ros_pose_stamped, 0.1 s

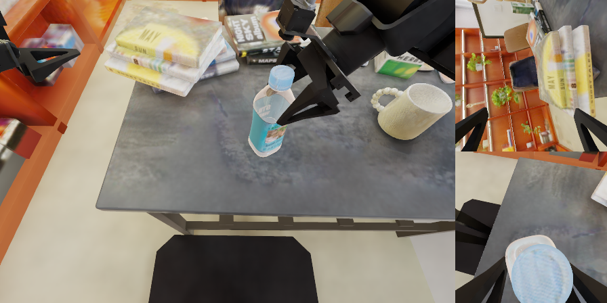R 428 -49 148, -17 63 -76, 97 24 -2, 58. L 519 269 223, 66 -67 -34, -24 24 -94, 99. Base. Camera 216 26 387, 47 0 -88, 1 -100 0
right_pose: {position: {x: 0.4277, y: -0.0490, z: 0.1485}, orientation: {x: -0.583, y: -0.735, z: -0.206, w: 0.279}}
right_gripper: {position: 0.0584}
left_pose: {position: {x: 0.5186, y: 0.2691, z: 0.2229}, orientation: {x: -0.313, y: 0.757, z: -0.530, w: 0.219}}
left_gripper: {position: 0.0992}
base: {forward: 0.0000, left: 0.0000, turn_left: 0.000}

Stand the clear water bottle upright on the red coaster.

right_pose: {position: {x: 0.4283, y: -0.0669, z: 0.1512}, orientation: {x: -0.591, y: -0.731, z: -0.211, w: 0.269}}
right_gripper: {position: 0.0183}
left_pose: {position: {x: 0.5186, y: 0.2692, z: 0.2227}, orientation: {x: -0.314, y: 0.757, z: -0.530, w: 0.219}}
left_gripper: {position: 0.0990}
base: {forward: 0.0000, left: 0.0000, turn_left: -0.003}
